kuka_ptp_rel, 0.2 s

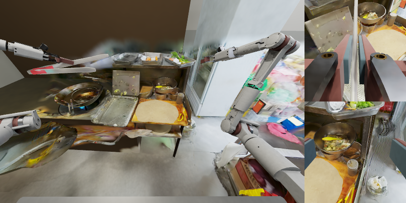R joints 165 -86 -74 -87 10 105 -20, 780 -348 494, 86 19 -48, 22 -98 0, 78. L joints -151 -60 84 -92 -69 104 21, 712 465 514, 61 -62 -50, -72 -69 -1, 7. Torso joints 535. Base. Head 0 38. Camera 112 -1 702, 78 0 -62, 0 -100 0

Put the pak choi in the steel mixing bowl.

L: GRIP(0.0)
SET_base({forward 9.1, left -4.3, turn_left 0.44})
